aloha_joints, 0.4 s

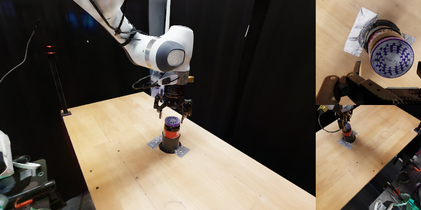R joints 4 31 6 -98 -3 129 152, 657 106 139, -3 0 -100, 62 -78 -2, 84. Camera 307 -316 487, 49 74 -46, 84 -54 4
[0.072, 0.540, 0.098, -1.712, -0.056, 2.243, 2.646, 1.00]

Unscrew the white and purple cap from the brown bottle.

[0.130, 0.570, 0.034, -1.694, -0.019, 2.282, 2.628, 0.53]
